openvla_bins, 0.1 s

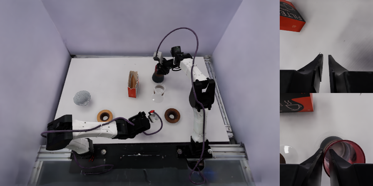R 121 -145 1044, -74 12 66, 24 -87 42, 9. L -10 143 905, 33 -32 89, 53 84 11, 9. Camera 953, 0 -51 -86

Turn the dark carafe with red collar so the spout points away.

128 128 128 128 128 128 0 118 125 129 129 126 122 39
